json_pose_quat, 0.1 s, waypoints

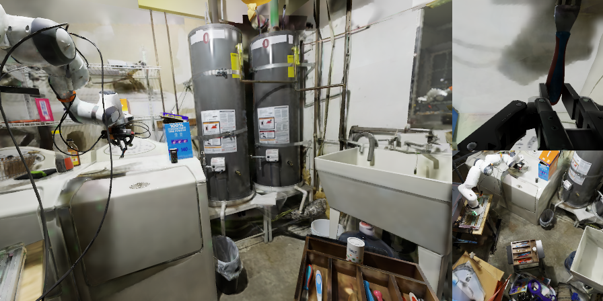R 480 704 119, 23 50 -83, -90 43 1, 19. Camera 180 -468 244, 68 71 -17, 71 -70 -6
{"arm": {"position": [0.480, 0.704, 0.119], "rotation": [0.241, -0.510, 0.810, 0.159], "gripper": 0.019}}

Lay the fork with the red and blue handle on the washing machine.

{"arm": {"position": [0.508, 0.761, 0.054], "rotation": [0.243, -0.503, 0.815, 0.154], "gripper": 0.000}}
